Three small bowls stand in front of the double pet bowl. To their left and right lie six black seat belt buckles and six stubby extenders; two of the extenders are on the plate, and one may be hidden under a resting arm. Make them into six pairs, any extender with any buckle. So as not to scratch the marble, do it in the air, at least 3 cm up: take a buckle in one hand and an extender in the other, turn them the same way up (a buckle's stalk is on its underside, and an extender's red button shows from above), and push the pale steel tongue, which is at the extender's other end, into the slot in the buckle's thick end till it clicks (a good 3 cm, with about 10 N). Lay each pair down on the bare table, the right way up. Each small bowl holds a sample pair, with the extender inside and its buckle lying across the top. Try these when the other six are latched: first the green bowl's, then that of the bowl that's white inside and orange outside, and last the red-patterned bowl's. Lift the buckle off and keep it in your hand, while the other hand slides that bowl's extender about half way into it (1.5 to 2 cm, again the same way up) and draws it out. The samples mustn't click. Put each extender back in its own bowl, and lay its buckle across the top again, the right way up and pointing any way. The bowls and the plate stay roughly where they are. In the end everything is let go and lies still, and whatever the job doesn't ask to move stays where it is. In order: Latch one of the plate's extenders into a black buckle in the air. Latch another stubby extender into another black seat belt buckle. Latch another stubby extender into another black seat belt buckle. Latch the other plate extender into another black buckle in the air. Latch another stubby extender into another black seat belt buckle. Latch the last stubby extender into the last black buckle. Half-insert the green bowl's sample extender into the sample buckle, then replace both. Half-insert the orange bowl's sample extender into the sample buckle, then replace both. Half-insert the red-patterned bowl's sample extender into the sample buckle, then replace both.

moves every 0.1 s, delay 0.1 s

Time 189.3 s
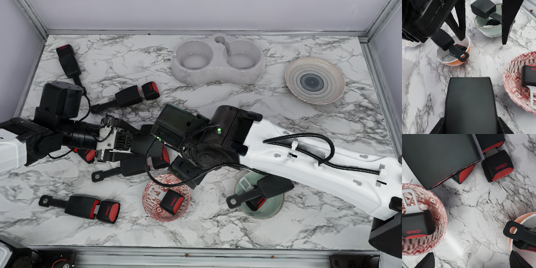C564 R487646302478595523556493583072 L463644318588547504485537408048

R464525460501496499500 L504485490501509493490
R479534470499496496500 L505486490500508493490
R493531486499498495500 L505486491499507493490
R497525496499500496500 L505486491499507493490
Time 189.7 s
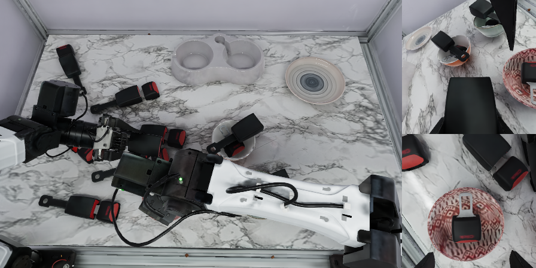C564 R477650288477595522549492587072 L463644317589546502483538409048

R499521502500501497500 L504487492499506494490
R500519503500501497500 L504490493499505495490
R501519504500501497500 L502494495499504497490
R501518505500501497500 L501497496499502498490
